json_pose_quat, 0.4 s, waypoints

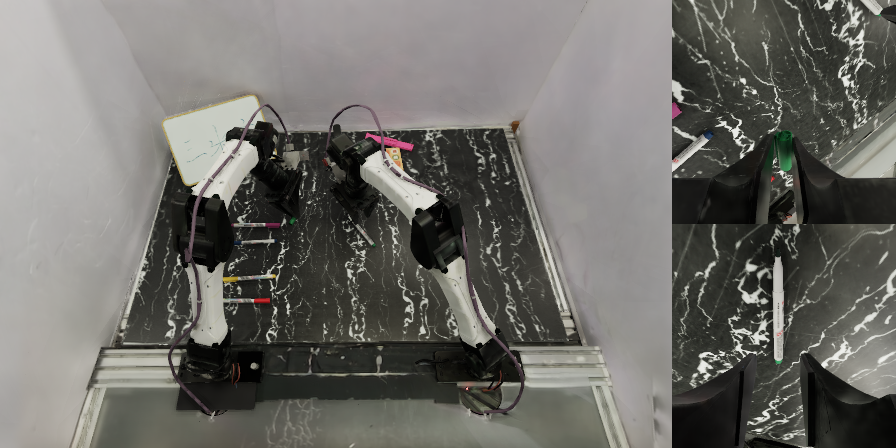R 384 -36 69, 13 8 -99, 58 -82 0, 36. L 373 136 109, -6 -52 -85, -37 -78 50, 13. Camera -170 0 954, 51 3 -86, 0 -100 -3
{"right": {"position": [0.384, -0.036, 0.069], "rotation": [0.020, -0.951, -0.301, -0.073], "gripper": 0.036}, "left": {"position": [0.373, 0.136, 0.109], "rotation": [0.270, 0.944, -0.188, 0.022], "gripper": 0.013}}

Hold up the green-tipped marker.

{"right": {"position": [0.388, -0.032, 0.021], "rotation": [0.020, -0.953, -0.292, -0.073]}, "left": {"position": [0.373, 0.136, 0.108], "rotation": [0.268, 0.945, -0.188, 0.022], "gripper": 0.000}}
